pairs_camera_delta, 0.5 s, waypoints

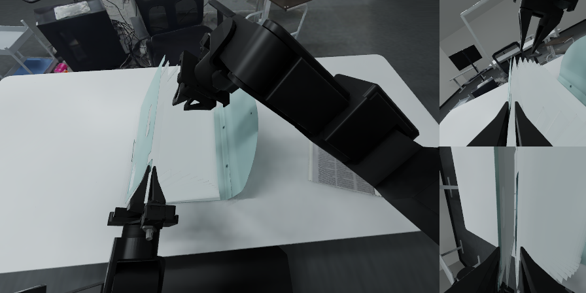R -78 -90 402, -65 32 69, 76 27 59, 24. L -128 48 360, -2 -89 46, 89 20 42, 7. Base. Camera 547, 0 -50 -86

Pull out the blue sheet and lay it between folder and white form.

R: position x=-4 y=+6 z=+5 rotation rx=-0.6 ry=+0.3 rz=-0.2 grip=+1 | L: position x=+0 y=+0 z=+0 rotation rx=+0.1 ry=-0.1 rz=-0.1 grip=-4 | base forward=+0 left=+0 turn_left=+0.0
